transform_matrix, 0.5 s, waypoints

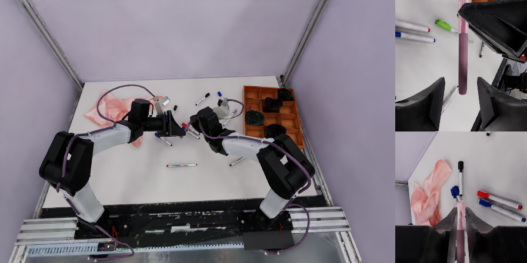R 408 -50 134, 89 19 -41, -21 -63 -75, 12. L 345 11 119, 26 -86 -43, -42 -51 75, 44. Camera -126 -48 864, 54 -2 -84, -4 -100 0
right matrix: 0.399 -0.211 0.892 0.408 -0.757 -0.626 0.190 -0.050 0.518 -0.751 -0.409 0.134; gripper: 0.012
left matrix: 0.866 -0.425 0.265 0.345 0.014 -0.508 -0.861 0.011 0.500 0.749 -0.434 0.119; gripper: 0.044

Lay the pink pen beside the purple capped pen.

right matrix: 0.400 -0.213 0.892 0.408 -0.756 -0.627 0.189 -0.050 0.519 -0.750 -0.412 0.134; gripper: 0.000
left matrix: 0.849 -0.433 0.302 0.362 0.052 -0.501 -0.864 -0.005 0.526 0.749 -0.403 0.121; gripper: 0.043
